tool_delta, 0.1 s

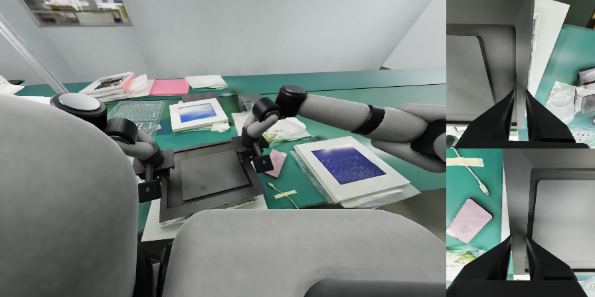R 82 363 294, 0 100 2, -97 0 -26, 25. L -185 364 220, 0 100 3, -97 1 -26, 19. Base. Camera 447, 0 72 69, 100 0 0

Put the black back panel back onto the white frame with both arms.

R500511509500501502482 L496511509499500501484 B500500500
